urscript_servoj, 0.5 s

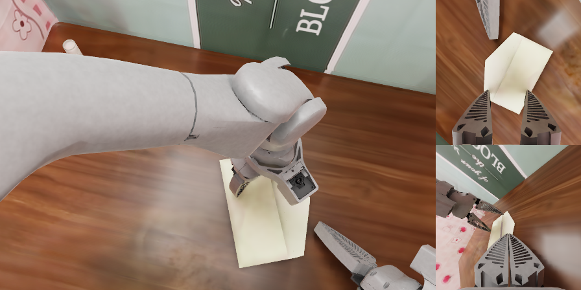R joints -93 -20 29 -119 46 -73 39, 416 -184 34, 55 72 -44, 25 -63 -73, 0. L joints -39 -2 135 -78 -46 14 -51, 493 -46 31, 1 -1 -100, -73 68 -1, 98. Camera 296 -8 745, 32 7 -94, 21 -98 0
servoj([-1.6194, -0.3456, 0.5049, -2.0849, 0.8082, -1.2661, 0.6787]) # right
rq_move(255) # right
servoj([-0.6803, -0.0332, 2.3608, -1.3681, -0.7995, 0.2465, -0.8877]) # left
rq_move(46) # left

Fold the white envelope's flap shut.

servoj([-1.6347, -0.3916, 0.4910, -2.0707, 0.9013, -1.2278, 0.6160]) # right
servoj([-0.6682, -0.0011, 2.3996, -1.3183, -0.5869, -0.0705, -0.9188]) # left
rq_move(28) # left
